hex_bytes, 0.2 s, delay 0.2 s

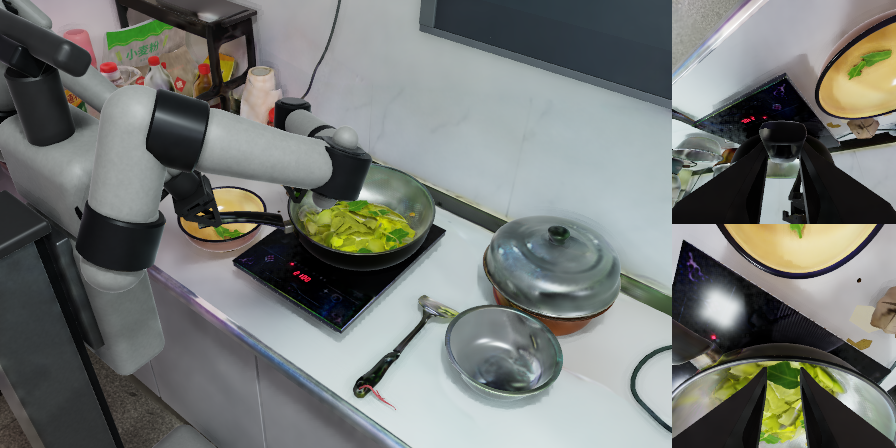R -73 784 1041, -4 100 2, 13 -1 99, 30. L -228 760 931, 45 88 15, -30 0 95, 28. Camera 949, 1 64 77, 100 -1 0

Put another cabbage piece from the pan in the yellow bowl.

A6182685E8038E7757B2A800800800800800800FFF
